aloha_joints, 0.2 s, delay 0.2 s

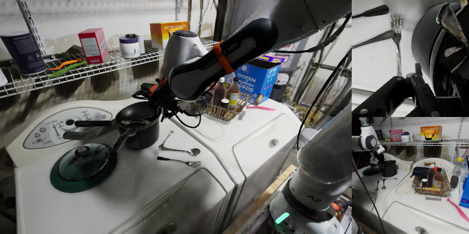R joints -10 -8 35 -138 5 150 84, 507 227 147, 28 10 -95, 84 46 29, 30. Camera 13 526 557, 64 -50 -58, -60 -80 3
[-0.179, -0.141, 0.609, -2.405, 0.083, 2.610, 1.462, 0.34]

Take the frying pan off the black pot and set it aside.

[-0.198, -0.074, 0.630, -2.388, 0.000, 2.660, 1.534, 0.34]
